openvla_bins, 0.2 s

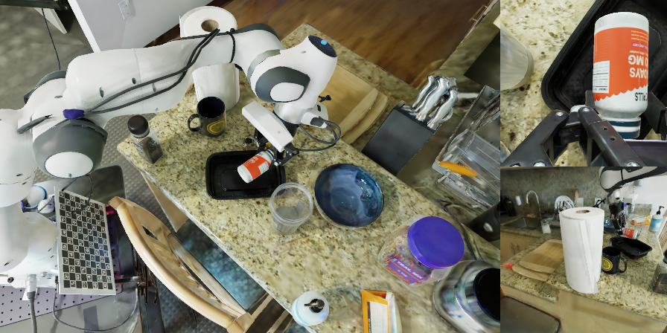R 43 -20 903, -31 64 71, -62 -70 36, 50. Camera 887, 2 -46 -89

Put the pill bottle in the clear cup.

135 126 98 144 149 118 105
